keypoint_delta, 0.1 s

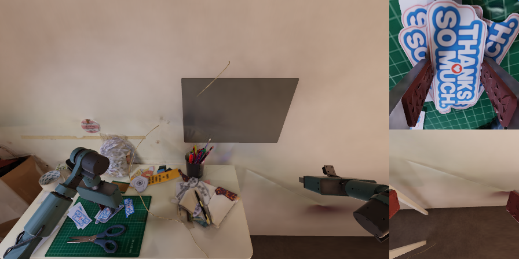R 422 527 415, 3 70 72, 100 1 -5, 86. L -331 658 388, 0 100 0, 96 0 -29, 36. Base. Camera 678, 0 59 81, 100 0 0

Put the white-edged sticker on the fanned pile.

R500500500500500500500501500 L500500500515500496486500505 B500500500
